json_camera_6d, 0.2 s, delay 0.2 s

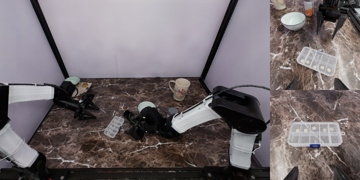R -31 201 689, -75 21 63, 42 -59 69, 56. L -209 120 680, 87 39 29, -2 62 -78, 56. Camera 655, -1 -76 -65
{"right": {"position": [-0.031, 0.201, 0.689], "rotation": [-0.518, -0.778, -0.357, 0.418, -0.594, 0.688], "gripper": 0.056}, "left": {"position": [-0.209, 0.120, 0.680], "rotation": [0.490, -0.675, -0.551, -0.019, 0.624, -0.781], "gripper": 0.056}}

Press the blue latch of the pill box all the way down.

{"done": true}
